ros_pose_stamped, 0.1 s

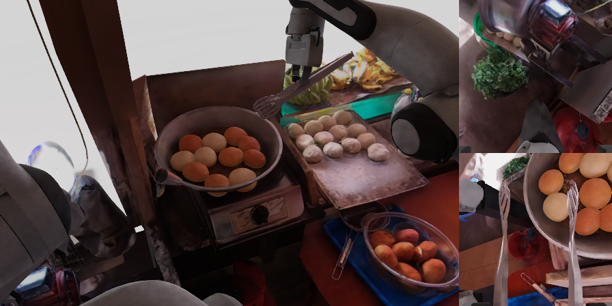R 602 -78 425, -45 18 -88, 89 -5 -46, 57. L 154 512 408, 0 -1 -100, 75 -66 0, 78. Camera -242 279 983, 72 -15 -67, -20 -98 0
right_pose: {position: {x: 0.6017, y: -0.0784, z: 0.4252}, orientation: {x: -0.716, y: -0.653, z: 0.108, w: 0.223}}
right_gripper: {position: 0.0570}
left_pose: {position: {x: 0.1541, y: 0.5120, z: 0.4076}, orientation: {x: 0.911, y: 0.413, z: -0.001, w: 0.003}}
left_gripper: {position: 0.0780}

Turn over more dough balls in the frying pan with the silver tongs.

right_pose: {position: {x: 0.5866, y: -0.0991, z: 0.4237}, orientation: {x: -0.797, y: -0.541, z: 0.108, w: 0.244}}
right_gripper: {position: 0.0561}
